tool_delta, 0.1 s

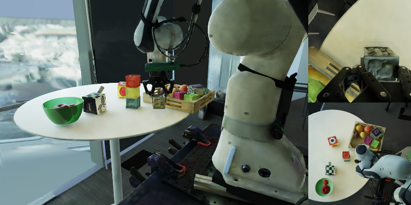R 21 262 831, 3 100 -2, -100 3 -7, 49. Camera 325, 0 31 95, 100 0 0

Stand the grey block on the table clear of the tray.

R502502509497497499459
